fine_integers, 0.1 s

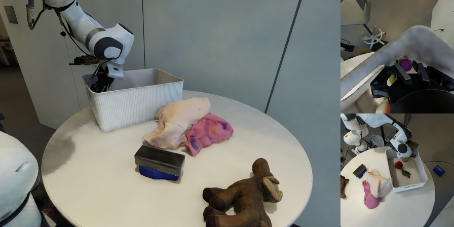R 497 238 57, -10 50 -86, 98 19 0, 54. Camera -61 -360 353, 83 33 -44, 38 -92 3
49742,23829,5743,-17150,-20669,-4710,5368

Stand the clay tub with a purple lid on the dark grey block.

49742,23829,5743,-17150,-20669,-4710,1364
